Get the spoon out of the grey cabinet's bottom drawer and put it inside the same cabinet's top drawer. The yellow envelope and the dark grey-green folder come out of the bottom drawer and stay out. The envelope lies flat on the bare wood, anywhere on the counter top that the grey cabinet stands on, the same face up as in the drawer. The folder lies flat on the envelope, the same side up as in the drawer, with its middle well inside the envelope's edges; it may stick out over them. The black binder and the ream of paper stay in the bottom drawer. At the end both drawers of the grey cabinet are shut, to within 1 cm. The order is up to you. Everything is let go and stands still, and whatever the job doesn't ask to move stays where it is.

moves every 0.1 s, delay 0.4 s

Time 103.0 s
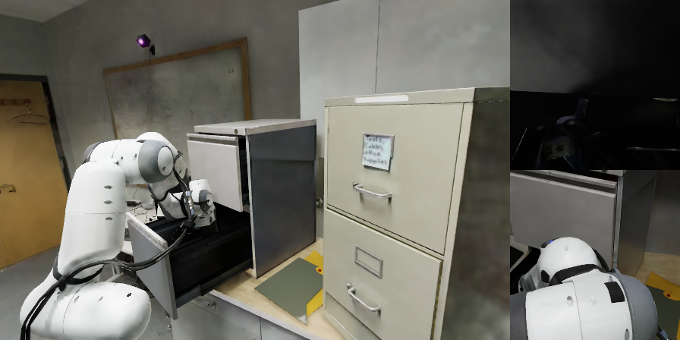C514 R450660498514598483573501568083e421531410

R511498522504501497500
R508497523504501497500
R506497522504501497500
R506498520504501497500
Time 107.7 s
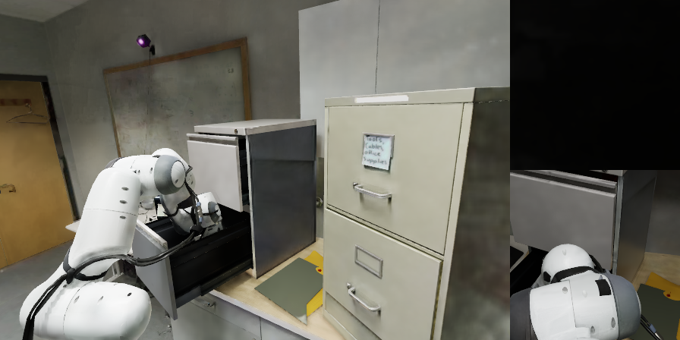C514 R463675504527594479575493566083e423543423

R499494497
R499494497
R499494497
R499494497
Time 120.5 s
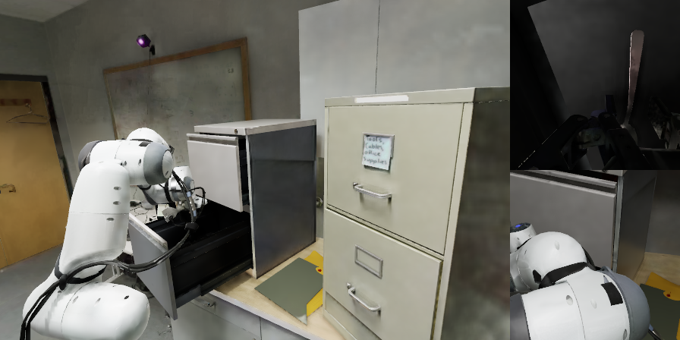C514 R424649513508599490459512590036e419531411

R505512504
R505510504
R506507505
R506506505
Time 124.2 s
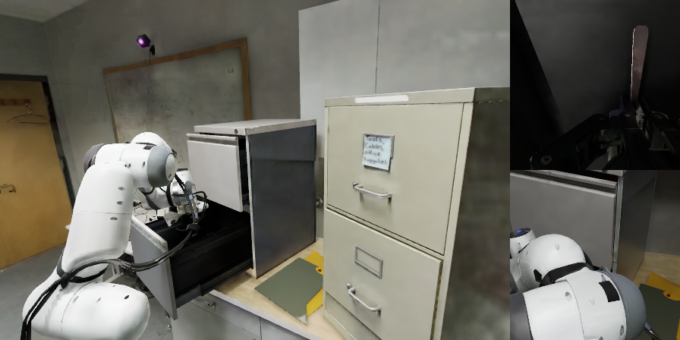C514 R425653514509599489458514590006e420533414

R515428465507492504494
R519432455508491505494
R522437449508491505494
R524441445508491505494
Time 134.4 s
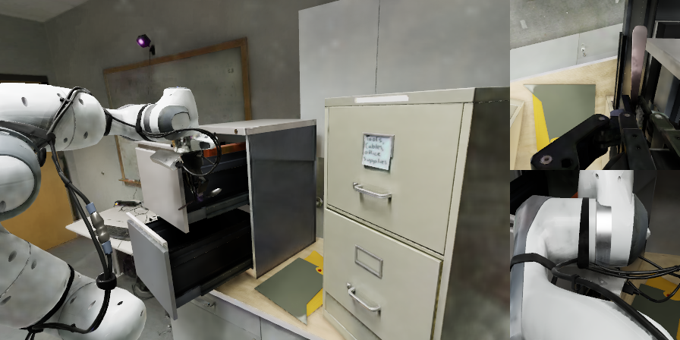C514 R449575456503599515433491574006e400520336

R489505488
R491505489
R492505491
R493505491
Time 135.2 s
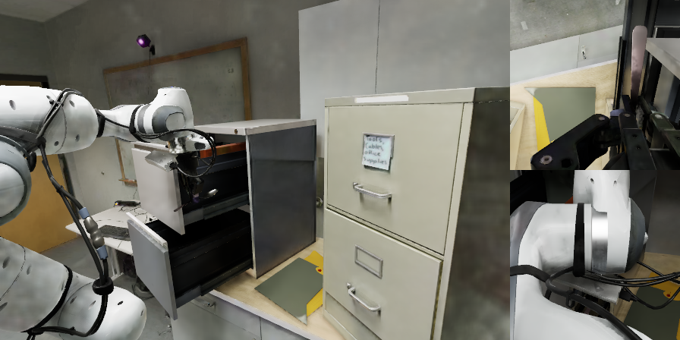C514 R446575454504599515433492574006e398521333

R501502498
R502501500
R503500501
R503499502
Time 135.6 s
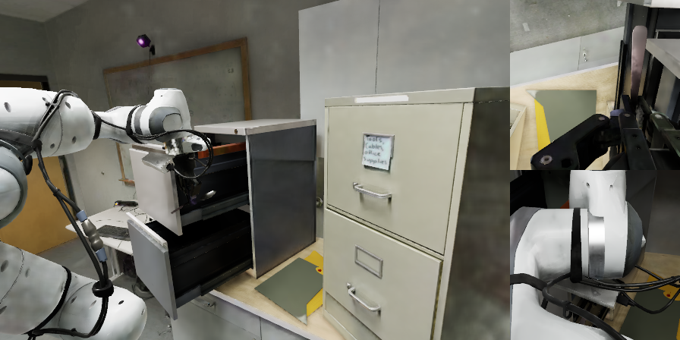C514 R444576452504599514433493574006e398522331

R503499502
R503498503
R503498503
R503498503
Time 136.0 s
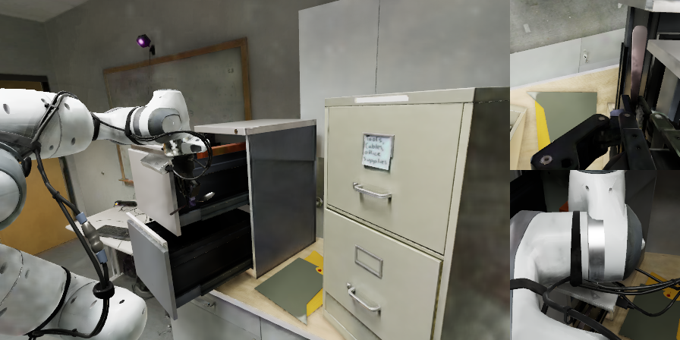C514 R444577451504599513433493574006e399522330

R503498503
R503498503
R513496496
R522493489
R530477489502499501494
R533462492504499502494
R528444503507499503494
R523433513508499504494
R518428522509499505494
R514427529509499507494
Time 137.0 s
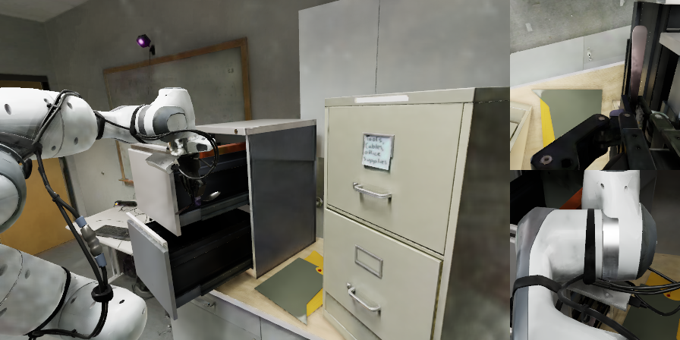C514 R450574449504599514433492574006e400522330

R508429537509498508494
R504430543509497508494
R493444547507496507494
R484458549505495506494
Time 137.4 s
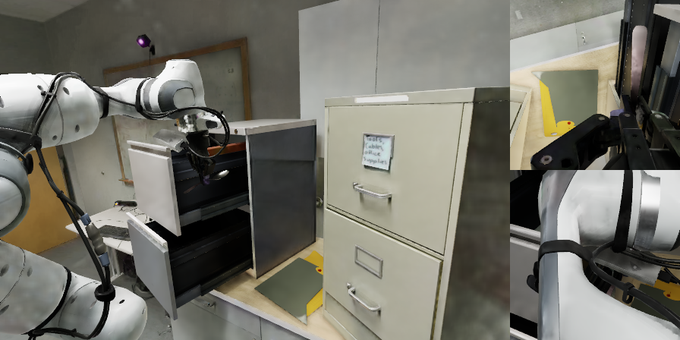C514 R458556449503597524434484574006e402521332

R477469549503495506494
R471479548502496505494
R467485546501497504494
R463490545501497504494
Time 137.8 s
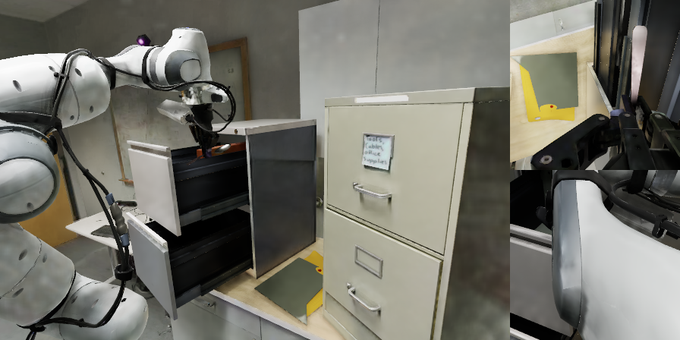C514 R459537458498594533435474571006e407518339

R471492534501498503494
R471493534502498503494
R470493536502498503494
R466493541503497504494
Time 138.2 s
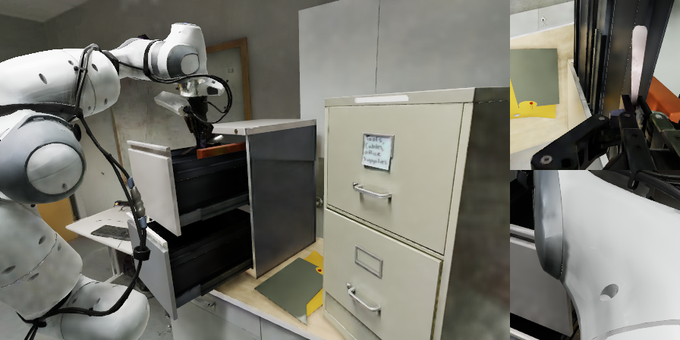C514 R453532469494594535432471568006e410516347

R472493535503498503494
R472494538503498503494
R470494540503498503494
R465494544503498504494
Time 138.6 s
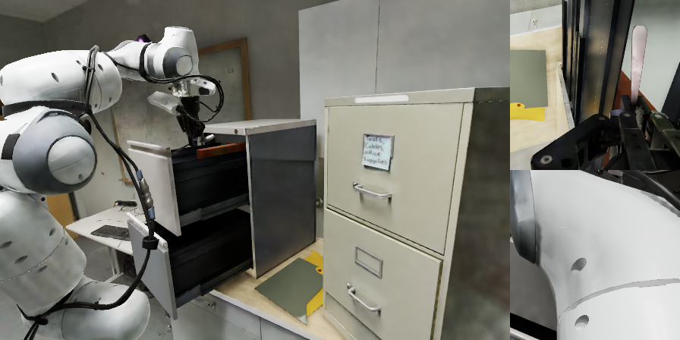C514 R444531478492594534430471566006e411515352

R472494536502499504494
R471496538502498504494
R470497540502497504494
R466498544502497504494
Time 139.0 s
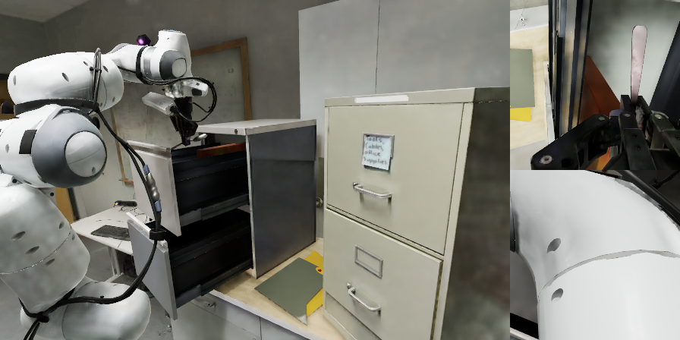C514 R436531486491594534429470563006e411515357

R472498537501498503494
R473505537499497504494
R475512537497496504494
R473518539495495504494
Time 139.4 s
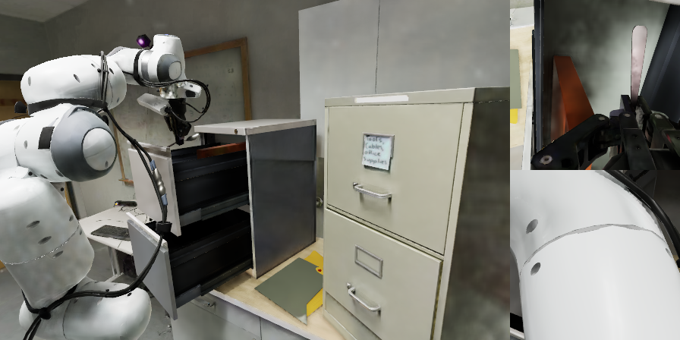C514 R428532494489594534427470561006e412515363

R478514532496496504494
R482521527493495504494
R486527522491494505494
R488534521488492505494
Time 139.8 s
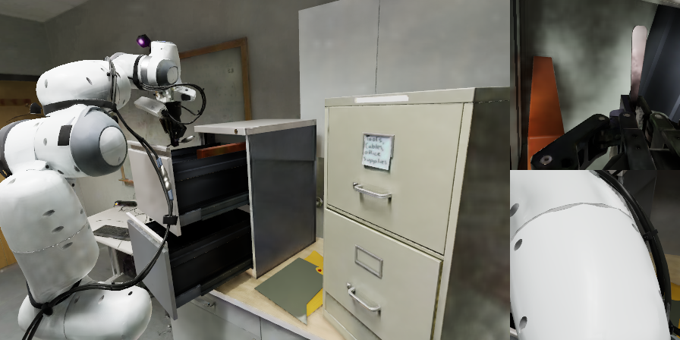C514 R421535502488594531425471559006e412515371

R490525518492493505494
R492528517491493505494
R493531514490492505494
R494537513488491505494
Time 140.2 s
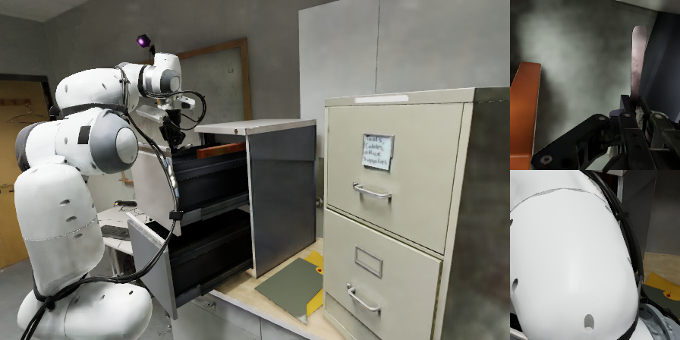C514 R417543508486596523423475558006e413517381

R494527512491492504494
R495530513492493504494
R495533512492493504494
R496538511491492504494
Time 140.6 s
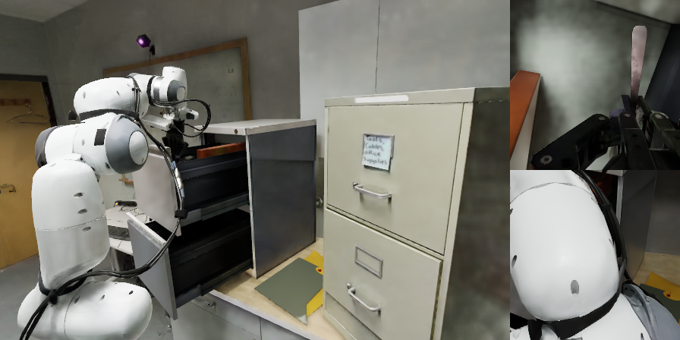C514 R416554511484598511420481556006e414520390

R496528510493494504494
R496531510496495504494
R496533509497496503494
R496537507498497503494
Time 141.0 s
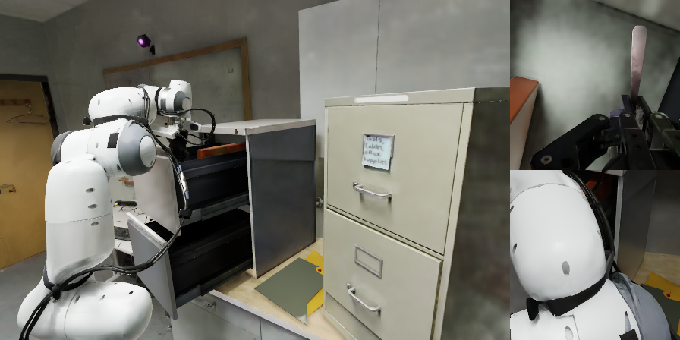C514 R416565513482598500417485553006e415523398

R496530506500498503494
R496530505501498503494
R496528504502498503494
R496526503502499502494
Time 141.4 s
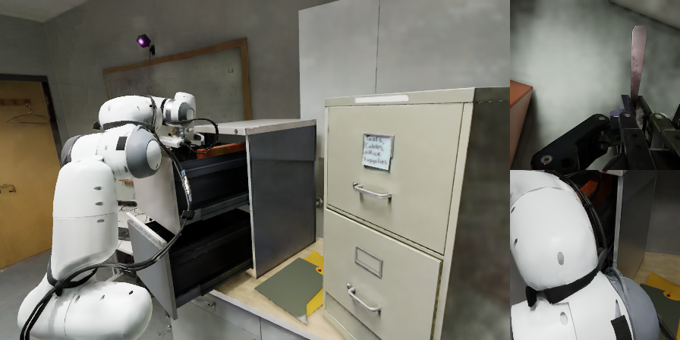C514 R416576515482598492415488551006e416526403

R496524503502499502494
R496518502502499502494
R496515502502499502494
R496512501503499502494
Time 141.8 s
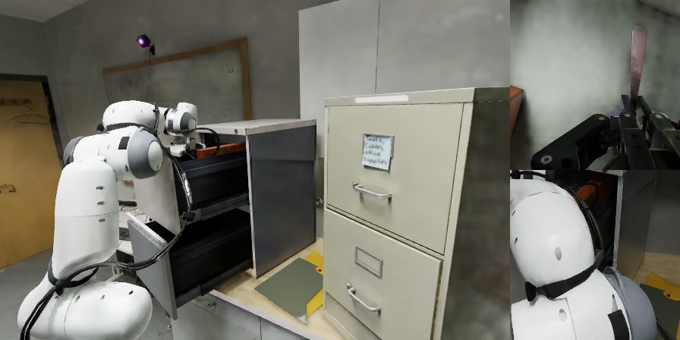C514 R416585516481598490414488550006e416526404

R496512502503499502494
R496511501502499502494
R496511500502499502494
R496510501502499502494
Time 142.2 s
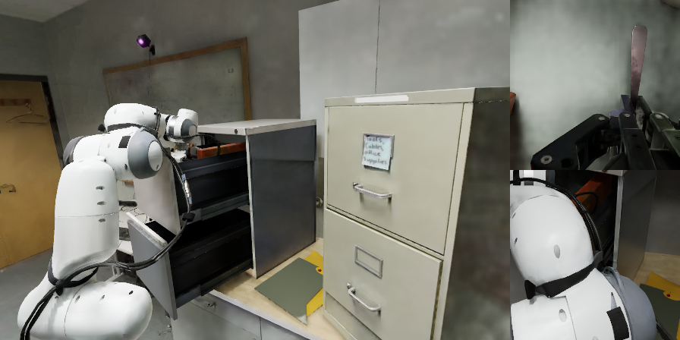C514 R415590516481598490414489550006e416526404

R497508501503499502494
R497505501503499502494
R497502501503499502494
R497501500502500502494
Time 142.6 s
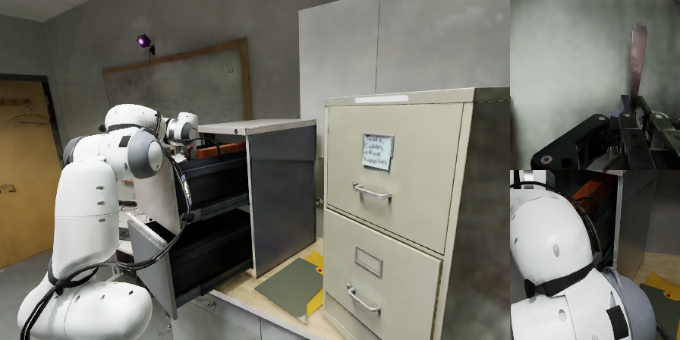C514 R415594516481598490414489550006e416526404

R497500500502500502494
R497500499
R497499498
R498499498
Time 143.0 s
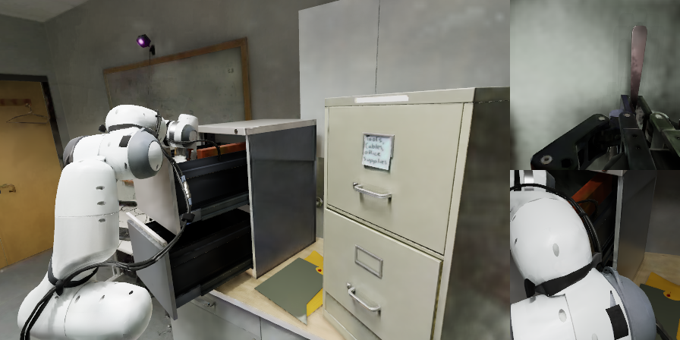C514 R415595517481598491414488550006e416526404

R498499499
hold
hold
hold
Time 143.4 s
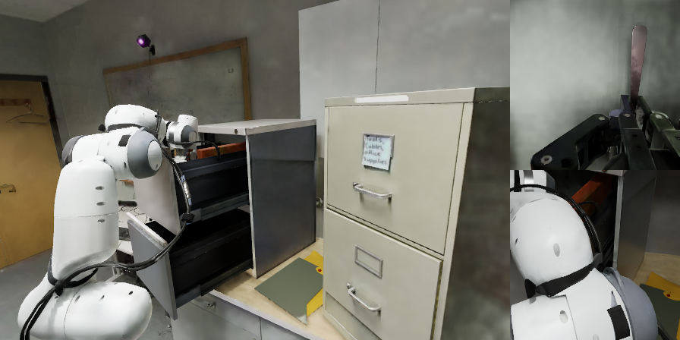C514 R415595517481598492414487550006e416526403

hold
R500500501500500500526
R500500501500500500526
R500500501500500500525
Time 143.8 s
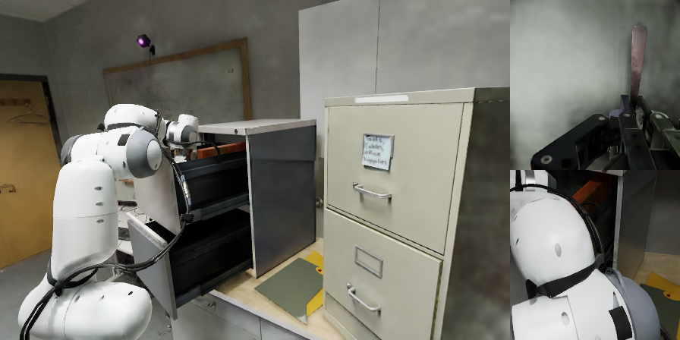C514 R414595516479598492414486550006e416525402

R500500501500500500515
R500500501500500500506
hold
hold
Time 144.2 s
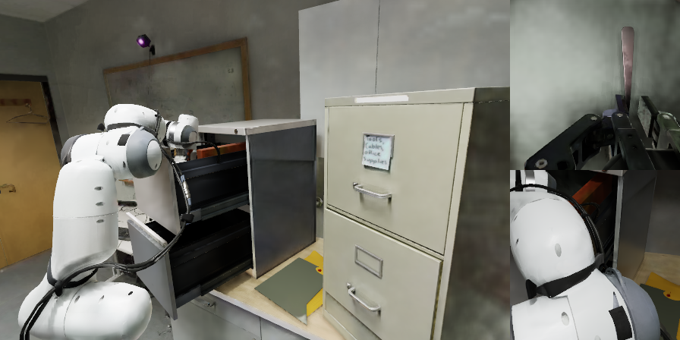C514 R414595516479598492414486550017e416525402

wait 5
R501491501
R501482500
R502467499
R502454497
R502440495500500500500
R502430495500501500500
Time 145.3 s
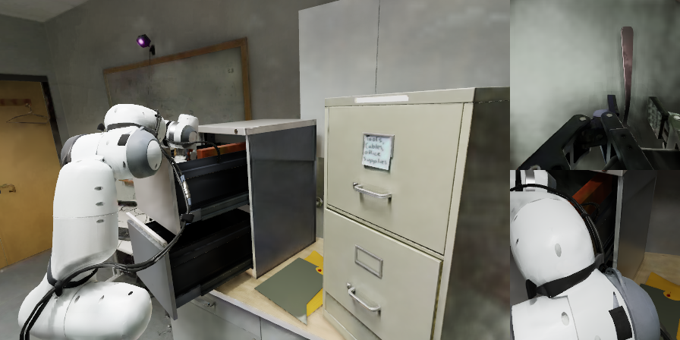C514 R414594517479598493414486550032e416525402

R499425494504504500500
R497424495507507500500
R494424494512510499500
R493425492514512499500
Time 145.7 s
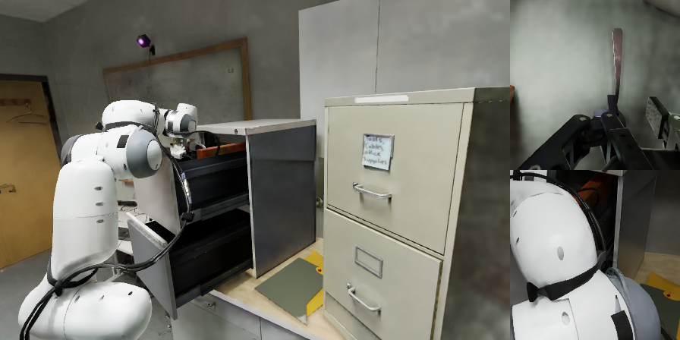C514 R415582517479598494414485548032e416525402

R491425491516513499500
R491426492518514499500
R490428492518514499500
R490431492518514499500
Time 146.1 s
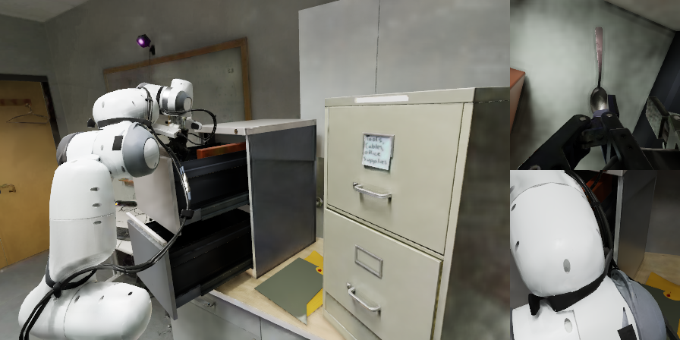C514 R414559517480598506416480550032e415523398

R493456493512510499500
R498480495506507499500
R502499498501505499500
R504508501499504498500
